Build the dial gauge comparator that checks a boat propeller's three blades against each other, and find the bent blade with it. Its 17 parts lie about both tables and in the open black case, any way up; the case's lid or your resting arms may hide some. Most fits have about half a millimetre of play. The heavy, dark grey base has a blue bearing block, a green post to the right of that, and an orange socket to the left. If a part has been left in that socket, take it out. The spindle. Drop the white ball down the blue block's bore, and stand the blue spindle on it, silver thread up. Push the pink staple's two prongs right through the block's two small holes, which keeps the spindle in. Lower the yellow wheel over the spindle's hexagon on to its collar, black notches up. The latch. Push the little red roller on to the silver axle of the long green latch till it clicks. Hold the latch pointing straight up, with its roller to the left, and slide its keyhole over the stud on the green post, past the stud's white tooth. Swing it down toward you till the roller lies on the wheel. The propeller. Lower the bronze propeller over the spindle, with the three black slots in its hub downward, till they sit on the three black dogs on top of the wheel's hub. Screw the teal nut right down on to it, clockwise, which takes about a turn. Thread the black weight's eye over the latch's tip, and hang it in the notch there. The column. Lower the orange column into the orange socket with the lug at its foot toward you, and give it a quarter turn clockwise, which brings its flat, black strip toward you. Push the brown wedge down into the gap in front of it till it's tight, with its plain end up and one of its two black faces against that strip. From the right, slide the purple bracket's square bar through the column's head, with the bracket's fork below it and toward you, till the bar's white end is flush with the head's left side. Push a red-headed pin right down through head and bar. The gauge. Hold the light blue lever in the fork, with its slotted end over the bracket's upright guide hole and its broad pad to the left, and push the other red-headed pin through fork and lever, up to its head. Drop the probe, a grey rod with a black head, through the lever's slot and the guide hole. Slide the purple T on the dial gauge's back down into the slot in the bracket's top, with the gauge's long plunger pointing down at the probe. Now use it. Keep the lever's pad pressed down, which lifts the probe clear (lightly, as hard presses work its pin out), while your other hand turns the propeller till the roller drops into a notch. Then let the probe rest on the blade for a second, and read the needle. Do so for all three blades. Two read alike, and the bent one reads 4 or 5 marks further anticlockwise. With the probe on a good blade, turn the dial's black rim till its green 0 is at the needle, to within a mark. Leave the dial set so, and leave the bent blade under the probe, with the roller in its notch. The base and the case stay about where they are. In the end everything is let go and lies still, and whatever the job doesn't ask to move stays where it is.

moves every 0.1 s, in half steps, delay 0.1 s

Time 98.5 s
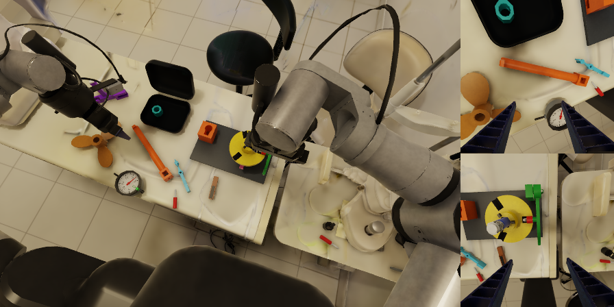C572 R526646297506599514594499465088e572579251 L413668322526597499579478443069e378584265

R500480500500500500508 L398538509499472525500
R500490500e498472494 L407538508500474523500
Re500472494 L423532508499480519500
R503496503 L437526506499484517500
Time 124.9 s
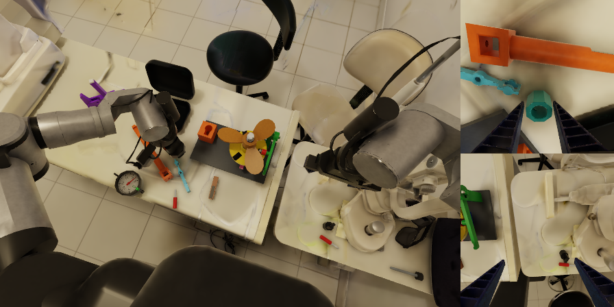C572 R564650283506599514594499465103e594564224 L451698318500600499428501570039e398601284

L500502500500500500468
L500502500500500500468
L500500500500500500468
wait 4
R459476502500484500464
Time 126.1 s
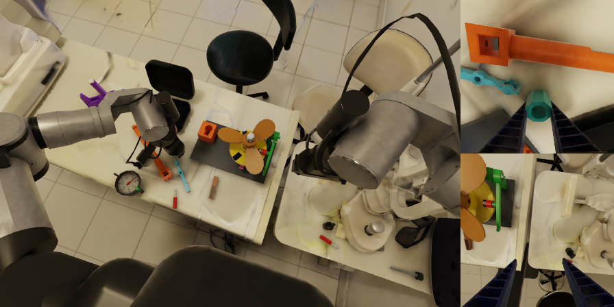C572 R548641283504599515599498486068e588561230 L451698318500600499428501570033e398601284

R397438505501460498500e455506553
R395440504502460499500
R395438504502462499500
R395440504502460501500
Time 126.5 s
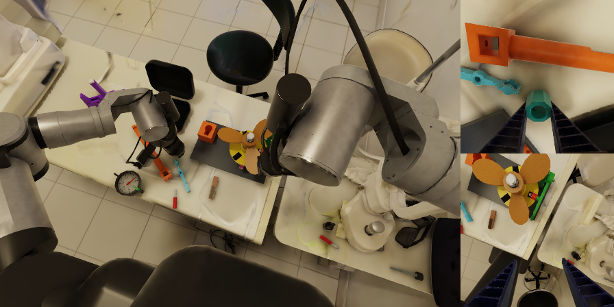C572 R527629283502599516599496516067e577559240 L451698318500600499428501570033e398601284

R392446502503460503500e431500543
R387462499503460512500e443516541
R380476497502460520500
R386498496502464529500
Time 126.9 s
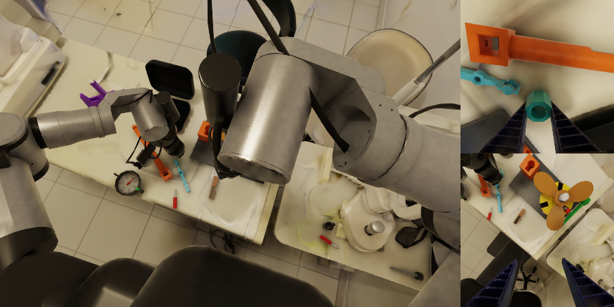C572 R504620283492598517590500544067e566560247 L451698318500600499428501570033e398601284

R390516493500466535500
R397532490499470538500e500572529
R399536490499472538500e500584529
R403538489499470540500
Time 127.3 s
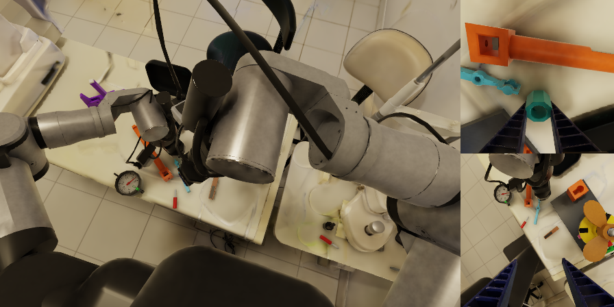C572 R482623282464592513574520564067e563569252 L451698318500600499428501570033e398601284

R408538493502470541500
R424546503507472540500
R435552513511472538500
R452560522515474537500
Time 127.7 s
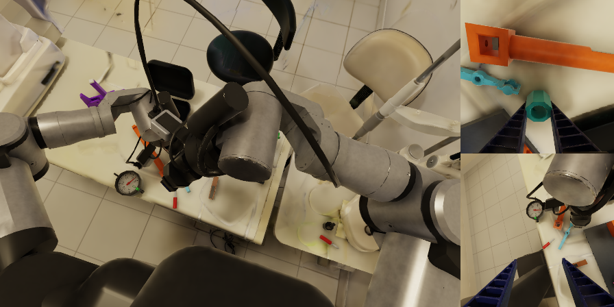C572 R464631282437577506550535579067e565587255 L451698318500600499428501570033e398601284

R468564532519478536500
R494566537521486536500
R511566538523492537500e532624445
R552560535527508534500e559614416 L504462499
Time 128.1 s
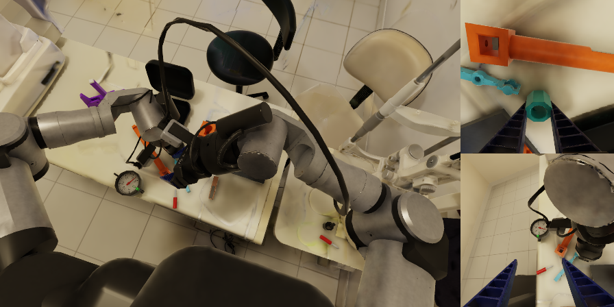C572 R459643289418557505527530591067e570608249 L451698318500600499428501570033e398600284

R579552527527520530500 L508422500
R600540508529526513500 L541398505502496499490
R608530493527530500500 L565402500502494499490
R610514485527532492500 L585408498501496498490
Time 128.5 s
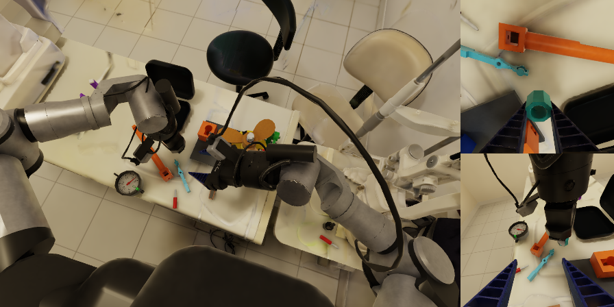C572 R476653294414542529537515592067e584623230 L455683317499600498426500568033e399595285

R611514480526534488500 L589412497502494499490e556494527
R608510479526534488500e544510373 L593414498502492499490e567496529
R610512478524534489500e525520366 L595416497502492499490
R611512480523536487500 L595420497502492499490
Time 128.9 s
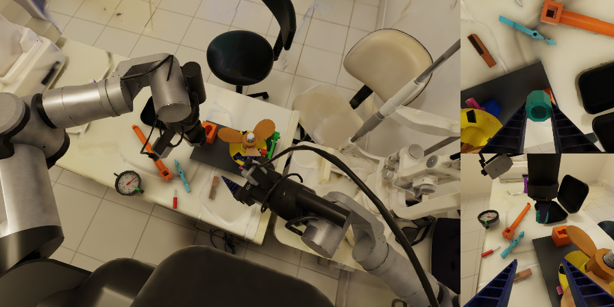C572 R500657292428540557560493580067e596624206 L472666316499600498423500564033e411592290

R610512483523536487500 L597422497502492499490
R572512491517524493500 L599426496502490499490
R540514501507514496500 L601428496501490498490
R511510518506508498500 L600434494500490500490
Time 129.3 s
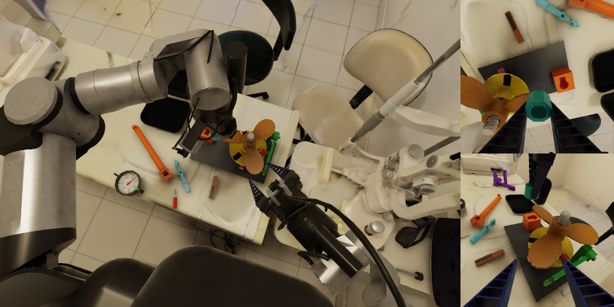C572 R519659290445536575573478564067e596628184 L492652315498600499419499558033e429587294

R497514526504506499500 L599438496500490500490e603450489
R486516529 L582458497502492499490e583454484
R482514530 L561474503502492499490
R483510528 L537496498
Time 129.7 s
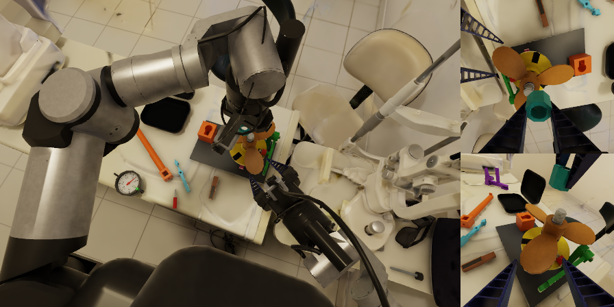C572 R518662295448534578575476561067e591634185 L509642314499600499415499553033e447580292

R486510523 L522504498
R491506513 L510518499e507492496
R497502505 L506528500e501494498
L499528504
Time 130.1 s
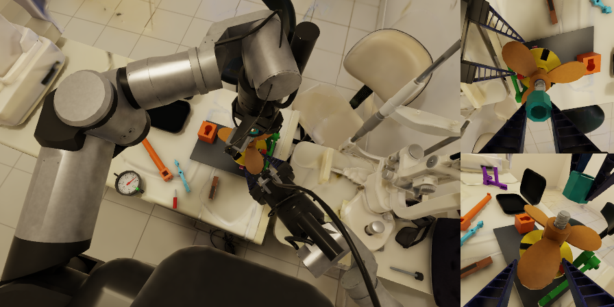C572 R516663298448534578575476561067e589637189 L514644313499600498415500552033e452579291

L500528500
L500518500
L500508500
hold
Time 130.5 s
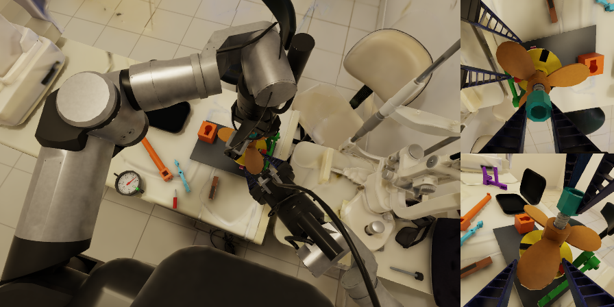C572 R516663299448534578575476561067e589637189 L514648313498600498415499552033e452580291

hold
L500500500
L500500500502500499490
L500504500
L498506501
L496506501
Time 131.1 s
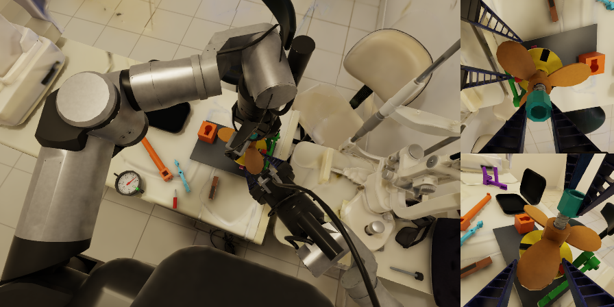C572 R516663299448534578575476561067e589637189 L514649313499600499415499553033e452580291

L499506502
L499506502e498488499
L498506501e498488499
L499502502
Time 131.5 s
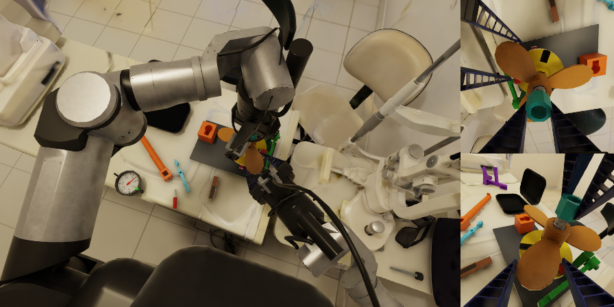C572 R516663299448534578575476561067e589637189 L514650313499600499415500552033e451580291

L500504500
L500506500
L500506500
L500500500
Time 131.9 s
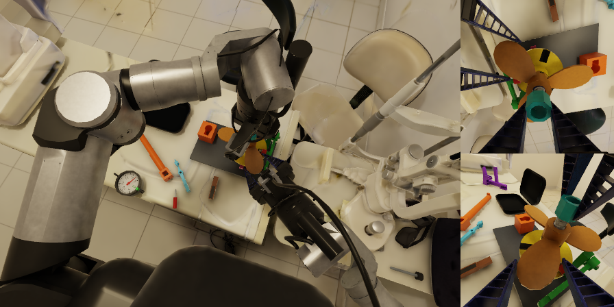C572 R516663299448534578575476561067e589637189 L514651314499600499415499552033e451580291

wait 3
L500502500500544500490
L500502500500586500490
L500502500498598499490
L500502500498598499490
L500500500498596499490
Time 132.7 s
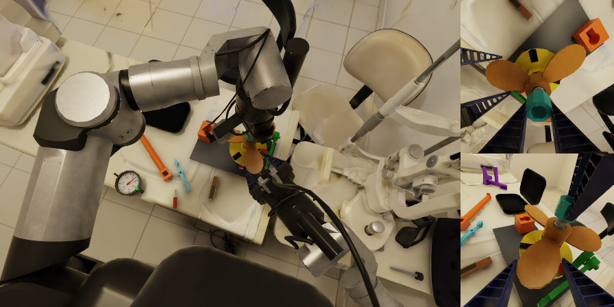C572 R516663299448534578575476561067e589637189 L514651314499600500460500592033e451581292

L502504499498598499490
L500508500499598498490
L500506500499598498490
L500504500500598500490
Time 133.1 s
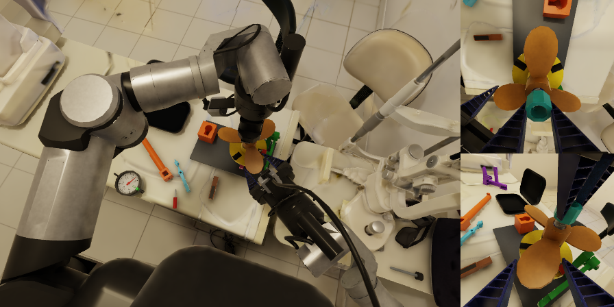C572 R516663299448534578575476561067e589637189 L514652313499600499533501594033e451582292

L501506502498596501490
L501510502498598501490
L501510502499598498490
L502506501499598498490
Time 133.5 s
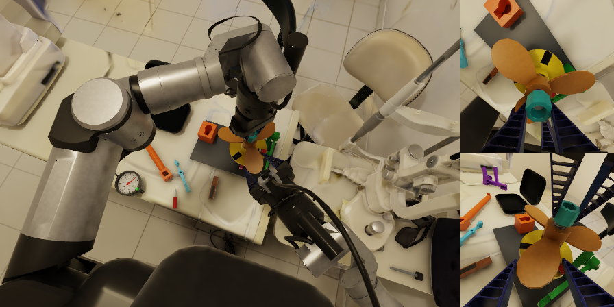C572 R516663299448534578575476561067e589637189 L513653313498600499589502546033e454584291

L502504501499598498490
L502502501500598500490
L503500503500598500490
L503500503499598498490
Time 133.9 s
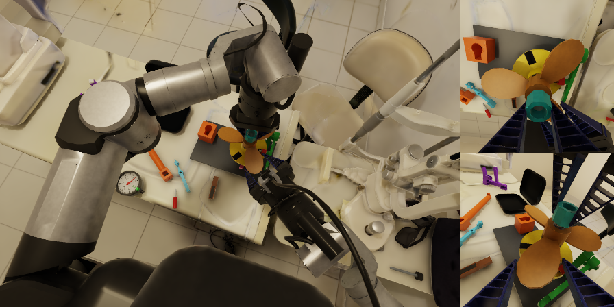C572 R516663299448534578575476561067e589637189 L513654313498600499596501473033e457584290

L505500503499598498490
L505500503499598498490
L505498503499598498490
L505498503501598498490
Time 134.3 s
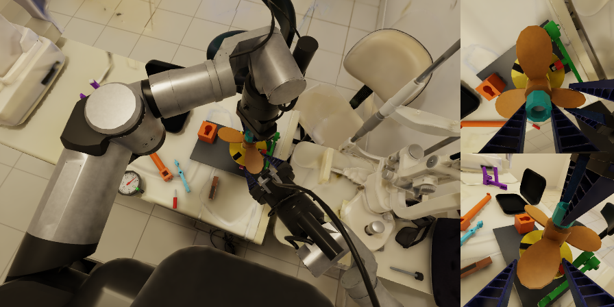C572 R516663299448534578575476561067e589637189 L513654313498600498552500415033e458585290

L504498501501598498490
L504502501499600498490
L504506501499600498490
L504508501499598496490
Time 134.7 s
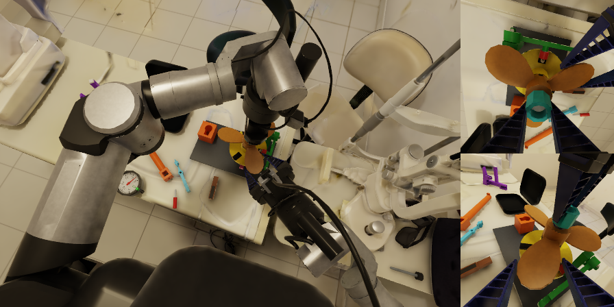C572 R516663299448534578575476561067e589637189 L513654314498600499480499402033e458585290

L504508501499598496490
L504506499499556498490
L504504499499514498490
L504502499
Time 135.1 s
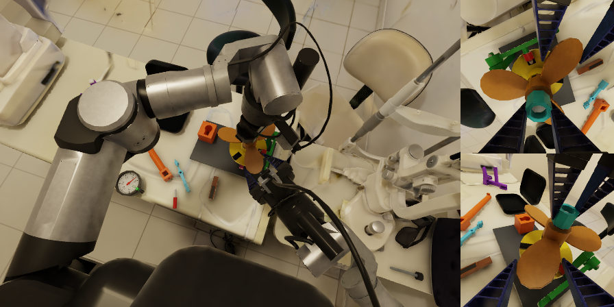C572 R516663299448534578575476561067e589637189 L513654314498600500434499425033e456585291

L504502499
L500500500
hold
hold
hold
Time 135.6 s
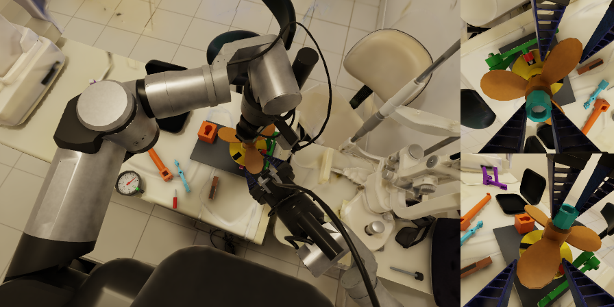C572 R516663299448534578575476561067e589637189 L513654314499600500434499425033e455585291

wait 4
L500500500501500502515
L500500500501500502515
L500500500501500502513
hold
hold
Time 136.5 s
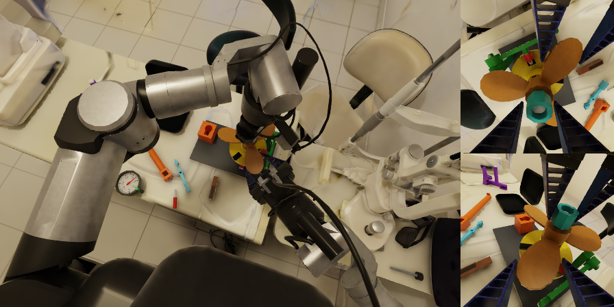C572 R516663299448534578575476561067e589637189 L513655314499600499434499425046e456585291

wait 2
L500500500500454500500
L500500500502410499500
L500500500500396500500
L499500498500398500500
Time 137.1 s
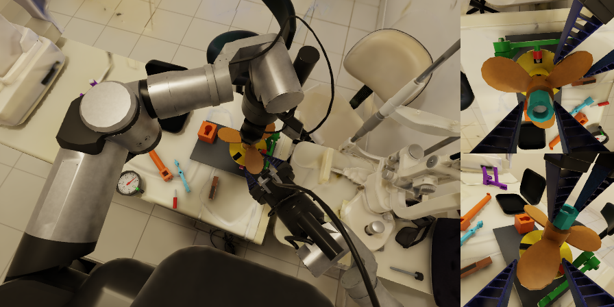C572 R516663299448534578575476561067e589637189 L513655314499600500471499404046e457585290

L500500500501396502500
L502500499501396502500
L502498499500396500500
L499498498500396500500
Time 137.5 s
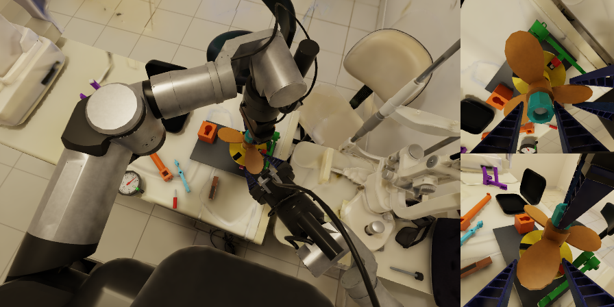C572 R516663299448534578575476561067e589637189 L513655314498600499547500412046e458585290

L498500501500396500500
L498500501500396500500
L498502501500396500500
L500502500500398500500
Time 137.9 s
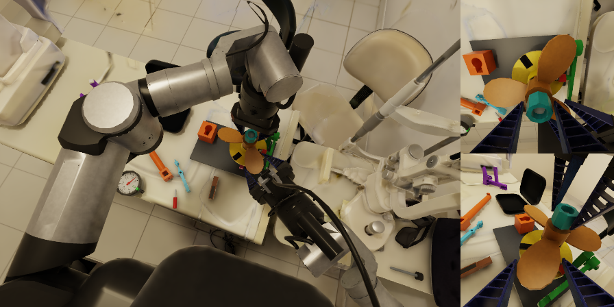C572 R516663299448534578575476561067e589637189 L513654314499600499596501471046e457585290

L500502500500396500500
L498502499500396500500
L498502499500398500500
L498504499500398500500
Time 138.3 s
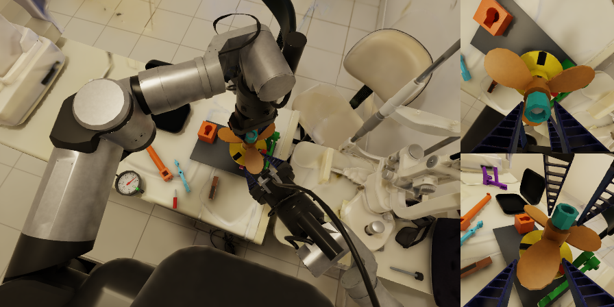C572 R516663299448534578575476561067e589637189 L513654314499600499588501547046e454584291

L499504498500396500500
L499502498500396500500
L499502498500398500500
L498500499502398499500
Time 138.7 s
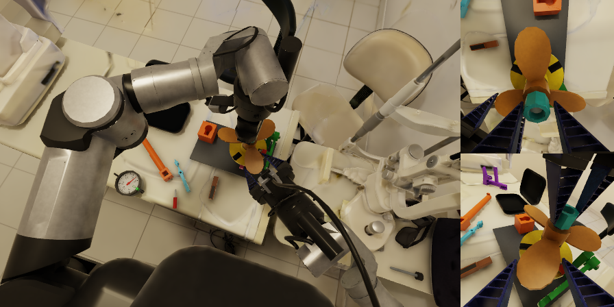C572 R516663299448534578575476561067e589637189 L513655314500600499529501596046e451583292

L499500498502398499500
L500498500502398499500
L500500500501396502500
L501498502501398502500
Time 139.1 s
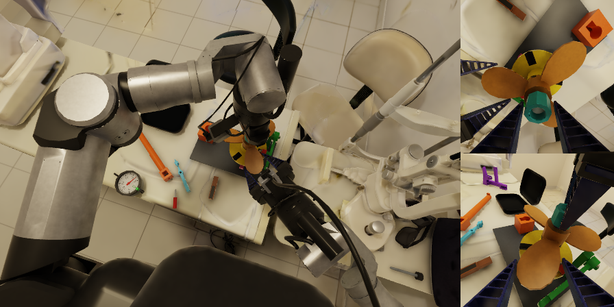C572 R516663299448534578575476561067e589637189 L513655314500600500452500588046e449582292

L502500499500442500460
L500500500500486500460e499510502
L500500500500500500467e497512503
L502502499499500498468
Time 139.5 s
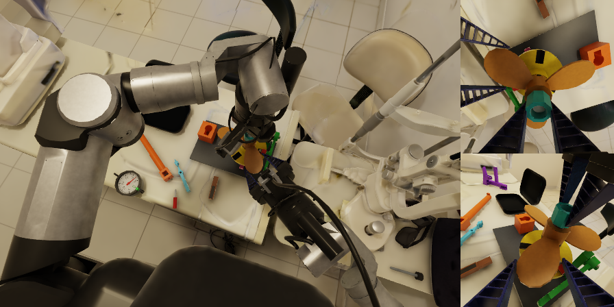C572 R516663299448534578575476561067e589637189 L513654314499600500425499567033e450582292

L500502500499500498468
L500500500500498500468
hold
hold
